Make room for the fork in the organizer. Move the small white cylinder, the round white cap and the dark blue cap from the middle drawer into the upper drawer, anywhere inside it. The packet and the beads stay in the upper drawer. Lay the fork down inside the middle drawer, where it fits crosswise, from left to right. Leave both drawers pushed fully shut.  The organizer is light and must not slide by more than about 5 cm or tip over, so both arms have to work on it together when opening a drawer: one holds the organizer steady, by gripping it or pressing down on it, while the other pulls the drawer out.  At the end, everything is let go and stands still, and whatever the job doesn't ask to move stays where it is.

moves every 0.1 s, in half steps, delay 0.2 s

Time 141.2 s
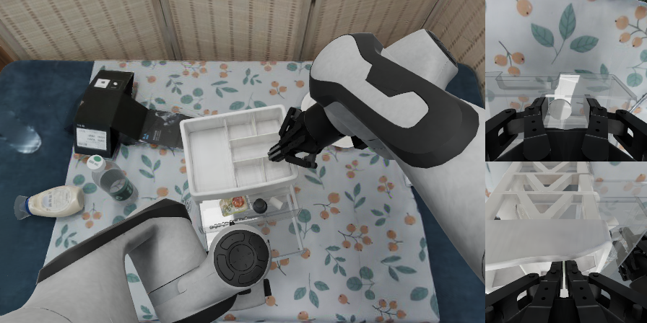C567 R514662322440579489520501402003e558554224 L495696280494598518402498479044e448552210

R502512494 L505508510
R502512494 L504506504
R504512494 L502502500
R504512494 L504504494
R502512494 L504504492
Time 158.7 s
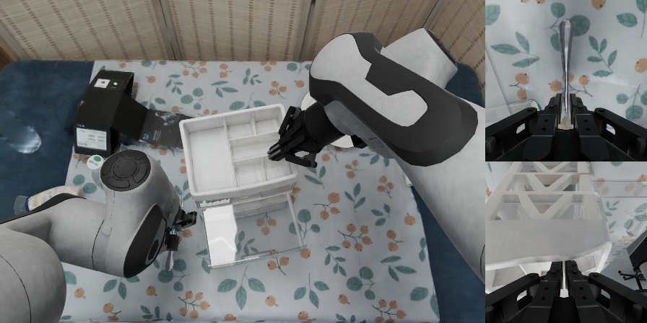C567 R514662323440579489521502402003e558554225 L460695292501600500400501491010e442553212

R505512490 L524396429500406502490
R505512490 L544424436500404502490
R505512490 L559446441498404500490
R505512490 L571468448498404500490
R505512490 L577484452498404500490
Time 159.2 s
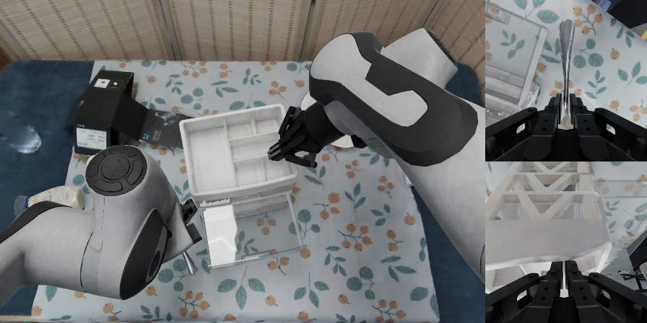C567 R514662323440579489521502402003e558554225 L466677285500600501423500436010e446549190

R505512490 L584490461498404500490
R505512490 L590492469496404498490
R505512490 L605492490496404498490
R505512490 L616492507496404498490
R505512490 L621502523494410498490
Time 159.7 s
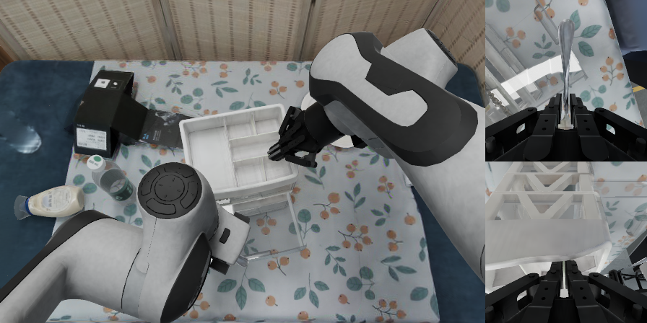C567 R514662323440579489521502402003e558554225 L484676281499600502472502404010e450550187

R505512490 L622512531492416498490
R505512490 L582532533492440498490
R505512490 L546550531492462498490
R505512490 L517546523492480498490
R505512490 L501534512494490498490
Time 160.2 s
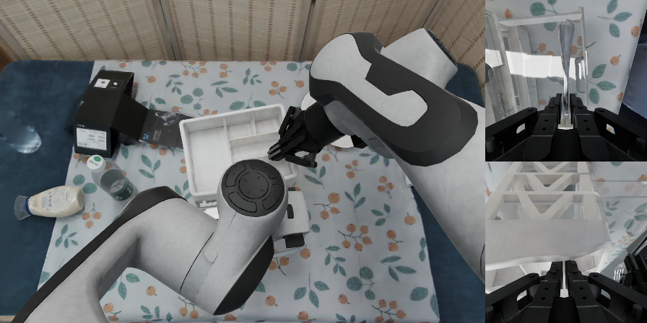C567 R514662323440579489521502402003e558554225 L504677285499600503518503402010e452550197

R505512490 L500518506496496498490
R505512490 L500504502
R505512490
R505512490 L496496498
R505512490 L494498498
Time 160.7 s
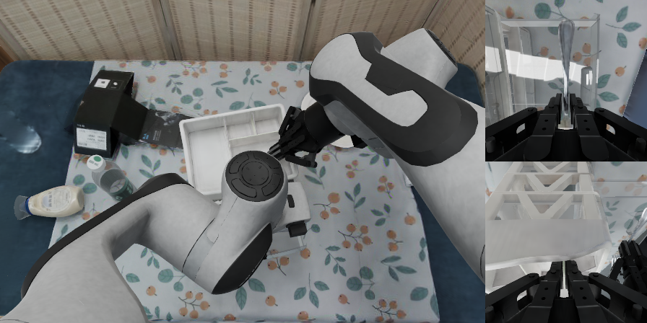C567 R514662323440579489521502402003e558554225 L504681287501600500522500402010e450551206

R505512490 L492498498
R505512490 L492498500
R505512490 L492498498
R505512490 L494498498
R505512490 L496498496
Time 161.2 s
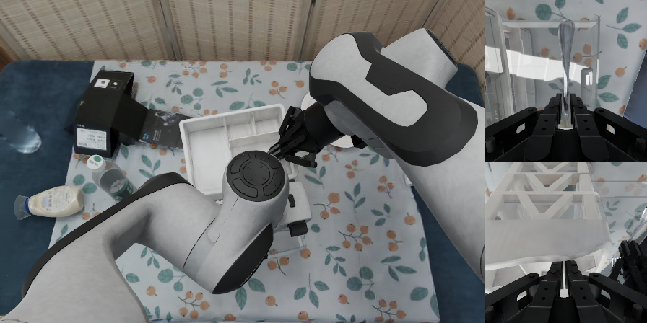C567 R514662323440579489521502402003e558554225 L504681287501600500522500402010e450551206

R505512490 L496498496
R505512490 L496498496
R505512490 L496500496
R505512490 L496500498
R505512490
R505512490
R505512490
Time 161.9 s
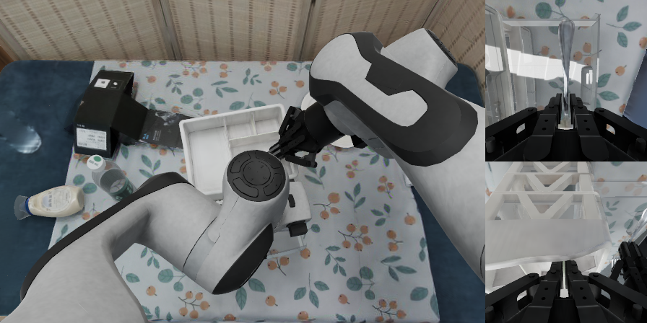C567 R514662323440579489521502402003e558554225 L504681286500600500522500402010e450551206

R505512490
R505512490 L496510498
R505512490 L492518498
R505512490 L492528500
R505512490 L496534502
R505512490 L502546508
R505512490 L507558512
R505512490 L511564515498498492490
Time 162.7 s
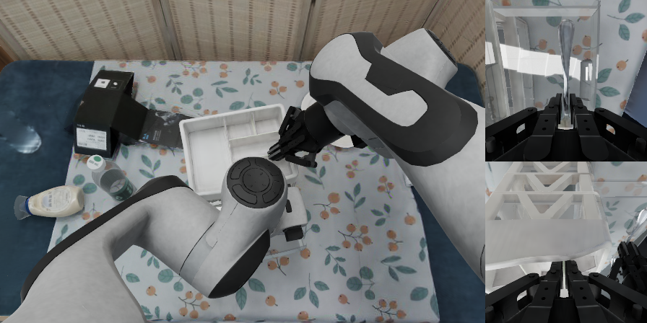C567 R514662323440579489521502402003e558554225 L501684285497600501521501402010e449552208

R505512490 L513568517496498492490
R505512490 L515562513496498492490
R505512490 L518554509496498492490
R505512490 L520540507496498492490
R505512490 L520528507496500492490
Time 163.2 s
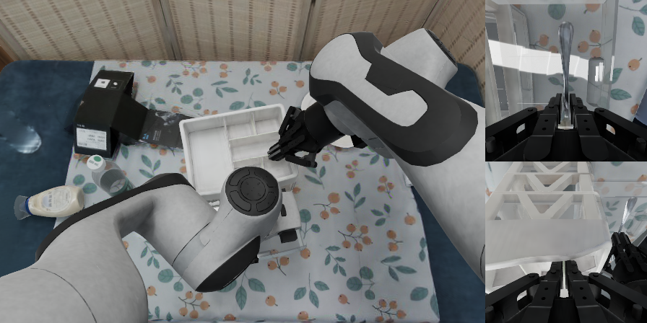C567 R514662323440579489521502402003e558554225 L500693287497600501522502402010e447553216

R505512490 L516522505496500494490
R505512490 L516520505496500494490
R505512490 L516518505496500496490
R505512490 L516518505496500496490
R505512490 L514516505496500496490
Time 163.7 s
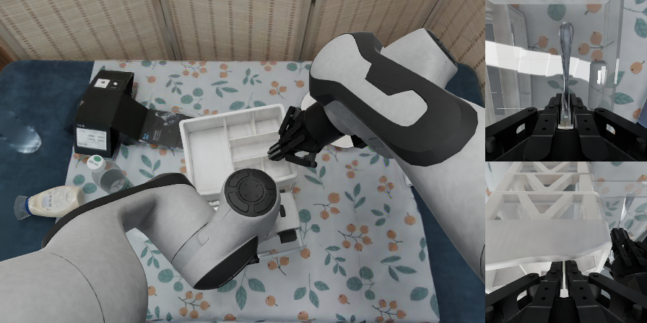C567 R514662323440579489521502402003e558554225 L501694287498600501522502402010e446555219

R505512490 L514510505
R505512490 L510504505
R505512490 L506500504
R505512490 L504496502
R505512490 L504496500
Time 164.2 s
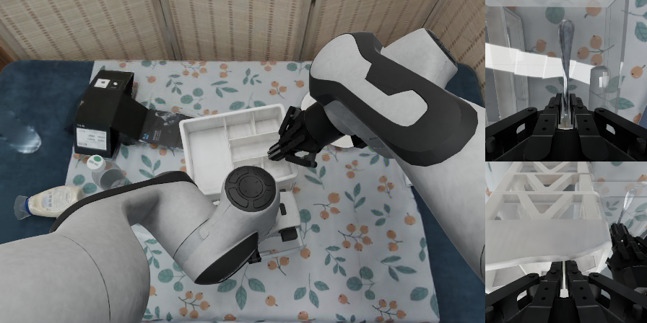C567 R514662323440579489521502402003e558554225 L502696288500600499522499403010e445556222

R505512490 L502496500
R505512490
R505512490 L496496502
R505512490 L496496502
R505512490 L496498500
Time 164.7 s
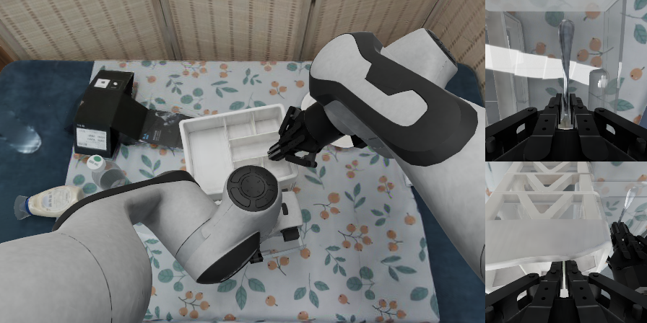C567 R514662323440579489521502402003e558554225 L503696288500600499522499402010e445556223

R505512490 L496498500
R505512490 L496498500
R505512490 L496498500
R505512490 L496498500
R505512490 L496498500
R505512490 L496498500
R505512490 L496498500
R505512490 L496498500
R502508492 L496498500500500500514
R502506496 L496498500500500500511
R500502498 L496478498500500500511
R500498500 L498460498
L501434490500508500500
L499416484498518502500
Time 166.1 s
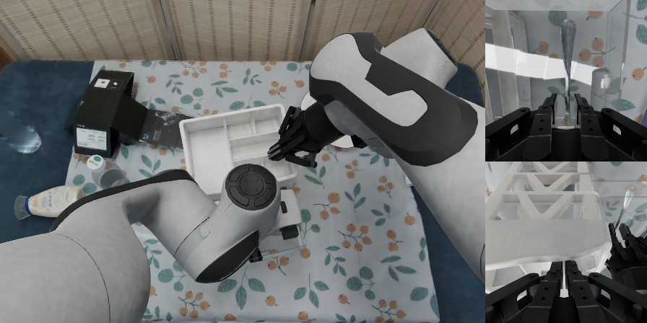C567 R514662323440579489521502402003e558554225 L503694289501600500523500403021e447555218

L502400468500544504500
L504390458502564504500
L513414441504586506500
L518444427506600508500
L525478415505610510500
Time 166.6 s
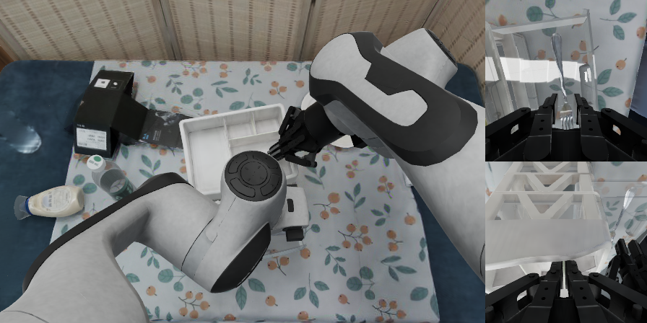C567 R514662323440579489521502402003e558554225 L505679286501600501498501400021e450551204

L527498409505614510500
L525512411503614510500
L523518419506614508500
L509550444512606507500
L496582466516600507500
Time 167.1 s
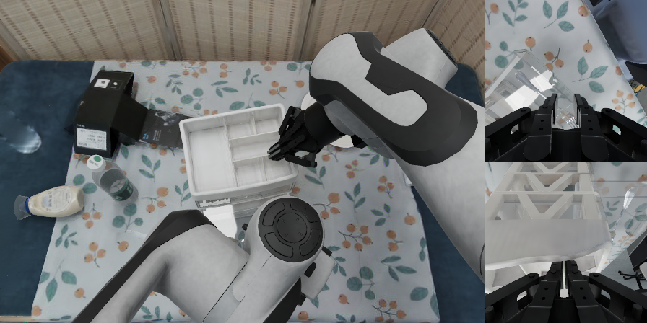C567 R514662323440579489521502402003e558554225 L510676272496600507434502425021e453550190

L479586509518578507500
L474580539518560507500
L480558571514540503500
L487538589512524501500
L494526598510514497500
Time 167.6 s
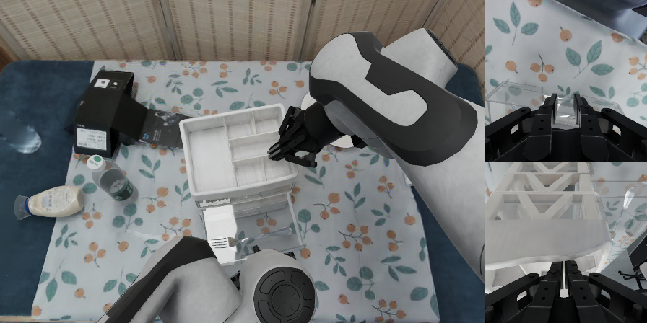C567 R514662323440579489521502402003e558554225 L505688276494596526406503466021e452551196

L502518604510510497500
L506514605510510495500
L506514605510508495500
L507514585506506496500
L508514565504502498500
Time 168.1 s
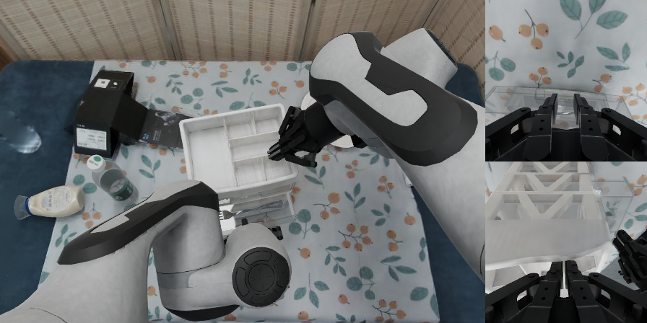C567 R514662323440579489521502402003e558554225 L500689293496593536404506474021e447553212

L511514547
L512512535
L512510531
L510510531
L511510525
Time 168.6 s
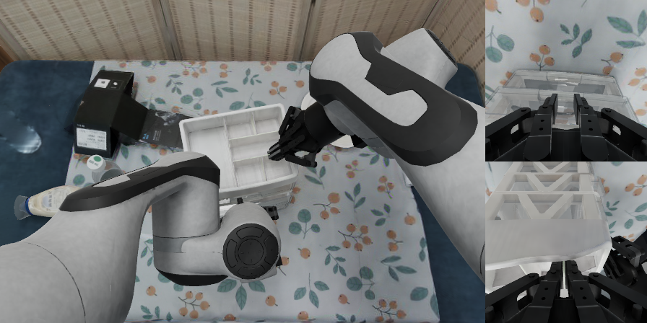C567 R514662323440579489521502402003e558554225 L500690300496592538404507475021e444554219

L511510519
L511510515
L511510511
L511510511
L511510511
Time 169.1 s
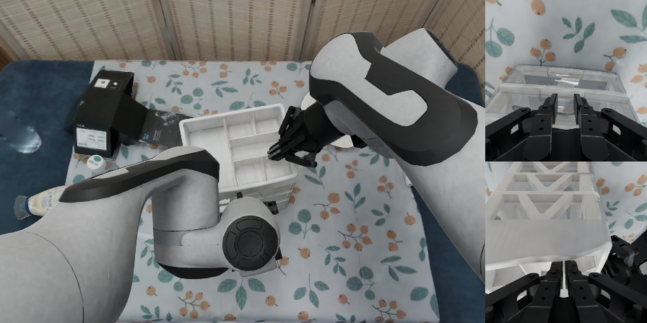C567 R514662323440579489521502402003e558554225 L500690302497592538404507474021e443555221

L510510509
L508508508
L504504506
L500502506
L498500504
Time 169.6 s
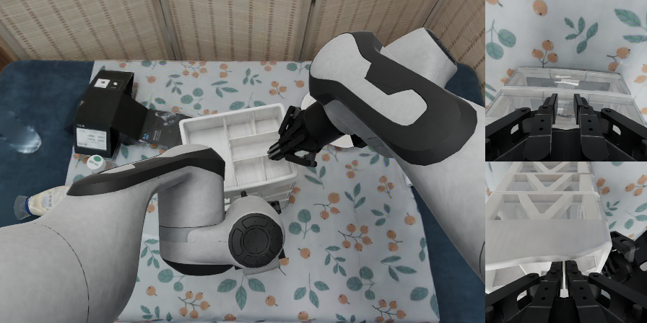C567 R514662323440579489521502402003e558554225 L501691302496593537403506475021e443556223

L496498502
R500498496 L496496502
R500498496 L496496502
R500498496 L496496502
R500498496496498498530 L501480482498496498500
R500498496496498498530 L504464462494494496500
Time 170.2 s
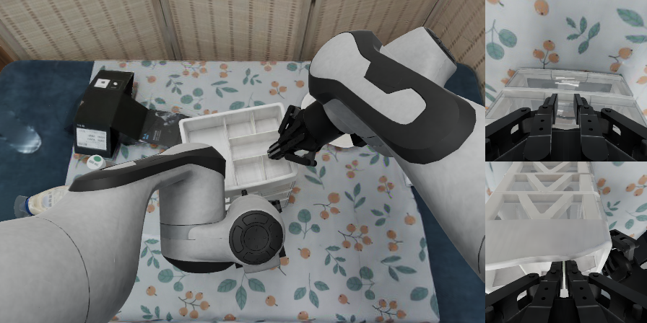C567 R514662323440579489521502402003e557555226 L501692303497593537403507475021e443556223

R504476496498498492528 L507442448490492493500
R504468500498500494519 L496428438492496494500
R506438502502500492511 L480422433496496496500
R506440500502500494500 L468422432502496498500
R514400497505500486500 L456406427504496498540
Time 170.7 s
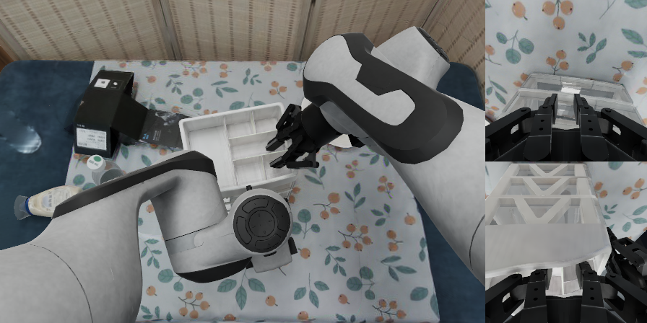C567 R514663323443581487521499402032e557555225 L507684298502596528406511468021e446553213

R520364493505500480500 L456386421504496496540
R551354489508500472540 L456392431504496496540
R577356482510500471540 L459404442506496496540
R583386479507502474540 L464442458506498498540
R579416477505502480540 L468474470504500500535
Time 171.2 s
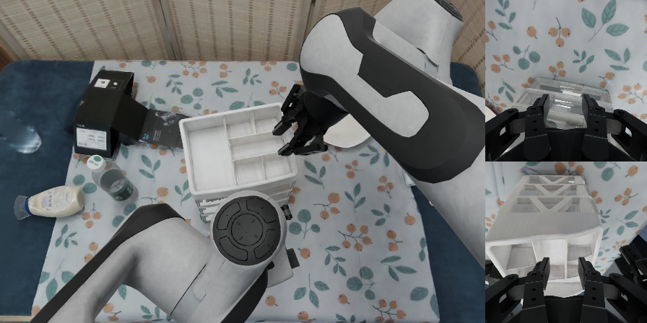C567 R521645325458590490523500403048e559553219 L504666287505597526408514464054e451550186

R555446479503502488533 L471496476502500500527
R535466482500502494525 L475506481500500500518
R519474483500502498516 L477506483500500500509
R513476483498502500508 L479506485
R511476483 L483502487
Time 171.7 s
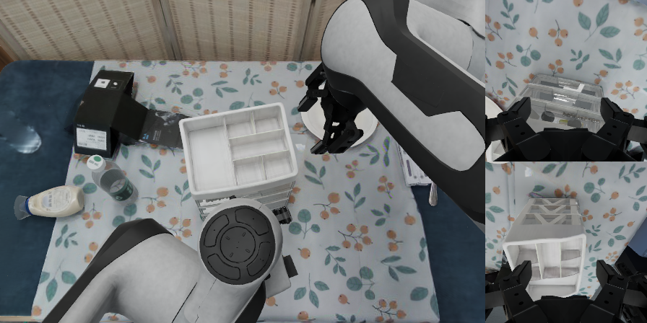C567 R528640324464593492523500403084e561551213 L503664286504596526408514464085e450551178

R511476485 L486498491
R509480490 L492496496
R504486492 L498496500
R500496496
R498504498 L506502502
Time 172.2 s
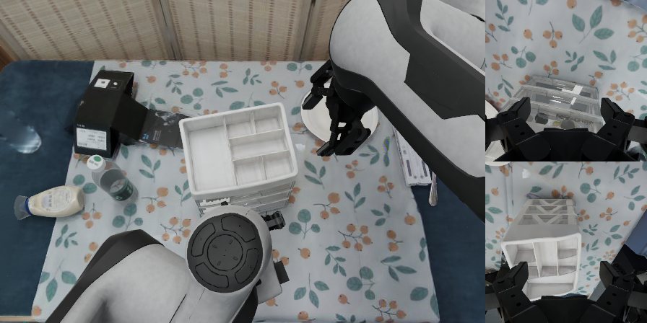C567 R529636323464593492522500402084e562550212 L500664284504596527408514464085e450551175

R498508498 L506504500
R498508498 L506504500
R498508500 L506504502
R498506502 L506504502
R498504502 L504502502
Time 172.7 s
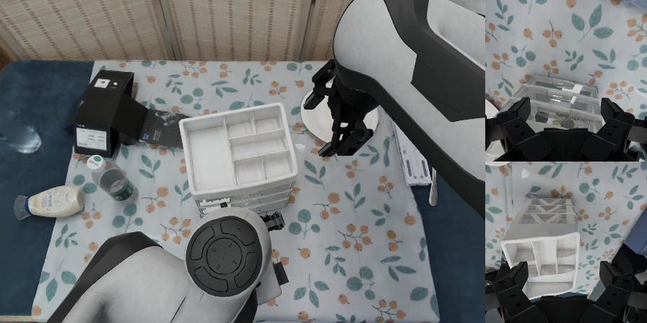C567 R529636322463593491522499402084e562550211 L500664284504596527408514464085e450551174

R498502504 L504502504
R500502504 L504502504
R500500506 L502502504
R500500506 L502502502
R500500506
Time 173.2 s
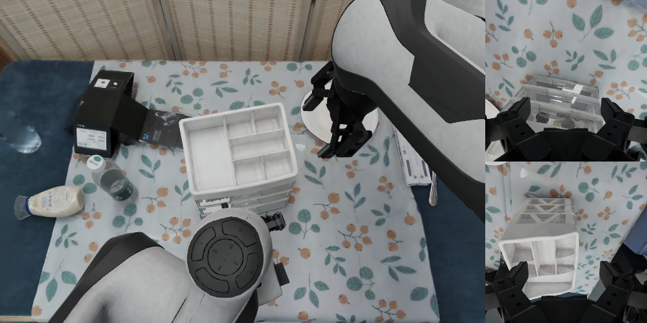C567 R529637322464593491522499402084e562550211 L500664284504596527408514464085e450551174

R500500506
R500500506
R500500506
R500500506
R500500504
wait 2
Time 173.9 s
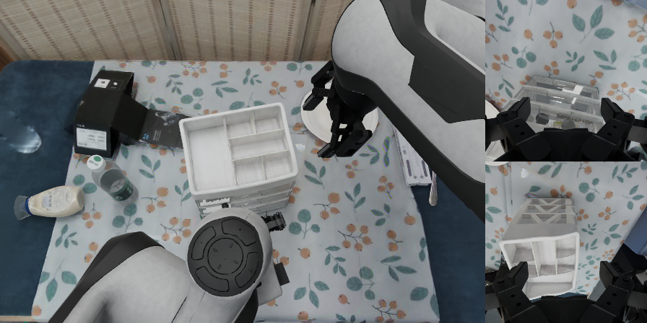C567 R529637322464593491522500402084e562550211 L500664284504596527408514464085e450551175

hold
hold
hold
hold
hold
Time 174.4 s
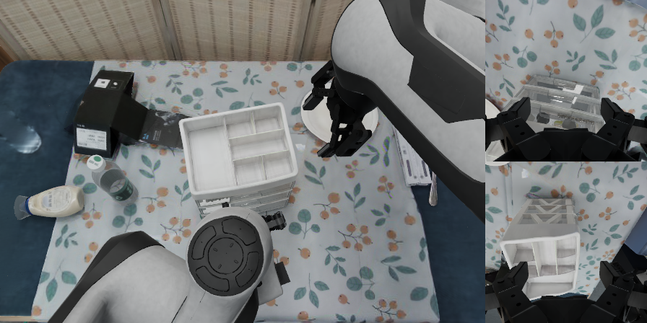C567 R529637322464593492522500402084e562550211 L500664284504596527408514464085e450551175

hold
hold
hold
hold
hold
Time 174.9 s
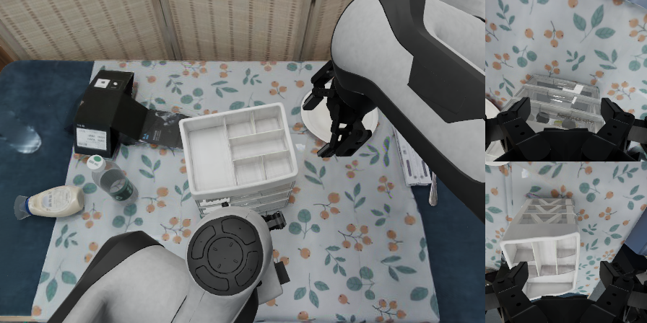C567 R529637322464593492522500402084e562550211 L500664284504596527408514464085e450551175

hold
hold
hold
hold
hold
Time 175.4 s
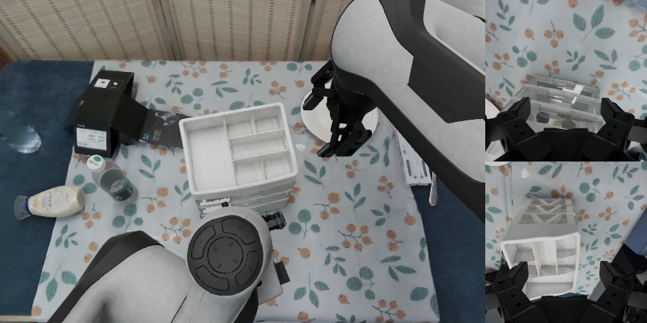C567 R529637322464593492522500402084e562550211 L500664284504596527408514464085e450551175

done
